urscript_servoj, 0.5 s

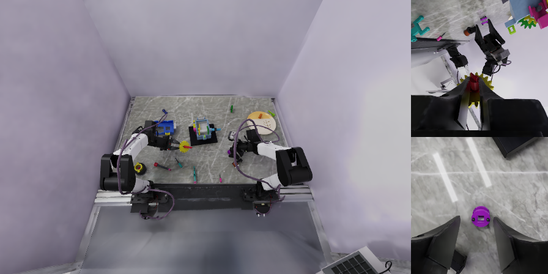R joints 10 82 31 -7 -41 -43, 255 -166 30, 28 71 -65, 92 -40 -4, 55. L joints -4 80 47 -42 54 -77, 230 133 156, 10 -81 -57, 88 -19 42, 13. Camera -196 22 937, 53 -3 -85, -2 -100 2
servoj([0.1723, 1.4360, 0.5338, -0.1246, -0.7078, -0.7583]) # right
rq_move(92) # right
servoj([-0.0708, 1.3880, 0.8171, -0.7359, 0.9356, -1.3499]) # left
rq_move(215) # left

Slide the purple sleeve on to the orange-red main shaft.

servoj([0.1921, 1.4713, 0.5165, -0.0237, -0.6803, -0.7365]) # right
rq_move(93) # right
servoj([-0.0708, 1.3887, 0.8171, -0.7360, 0.9356, -1.3488]) # left
rq_move(255) # left
